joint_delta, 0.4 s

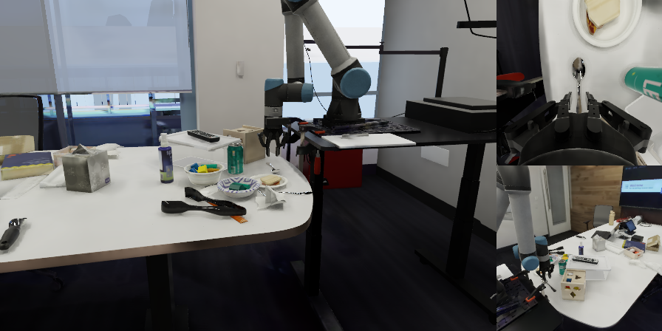R joints -193 -56 150 -184 -90 -103, 336 58 75, 0 -1 -100, 100 -1 0, 30. Camera 712 1554 478, -17 -94 -29, -98 18 -1

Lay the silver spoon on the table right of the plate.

R502599485415501502501
